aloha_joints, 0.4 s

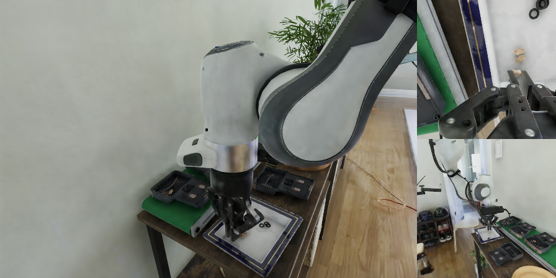R joints 5 30 12 -120 -15 151 -47, 554 176 28, 2 0 -100, -96 28 -1, 11. Camera 380 463 390, 55 -73 -42, -82 -57 -7
[0.086, 0.525, 0.207, -2.096, -0.256, 2.628, -0.818, 0.13]

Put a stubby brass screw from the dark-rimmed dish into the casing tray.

[0.041, 0.411, 0.180, -2.154, -0.159, 2.567, -0.665, 0.00]
